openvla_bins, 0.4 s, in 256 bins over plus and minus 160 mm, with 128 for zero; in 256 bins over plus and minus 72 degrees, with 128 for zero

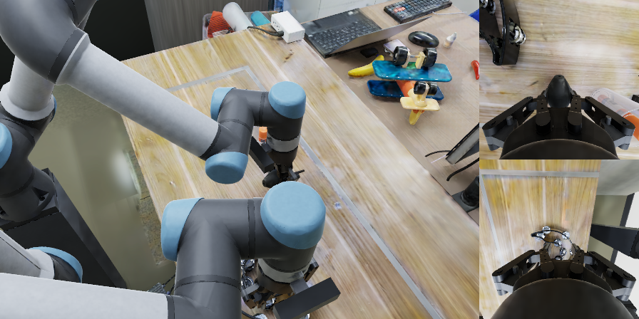R 63 238 669, 0 62 79, -90 34 -27, 47. L 99 51 994, 0 62 79, -51 -68 53, 41. Camera 866, 0 -61 -79

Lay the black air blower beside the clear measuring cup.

128 128 128 128 128 128 141 128 132 134 128 128 128 1
